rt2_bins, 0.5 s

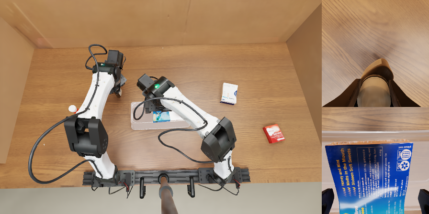R 305 17 142, 7 -3 -100, 2 -100 3, 94. L 427 244 137, 22 24 -95, 70 -71 -1, 30. Camera 52 27 912, 32 -1 -95, -3 -100 0

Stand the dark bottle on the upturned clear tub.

0 129 83 140 119 109 120 0 102 107 177 128 129 108 188
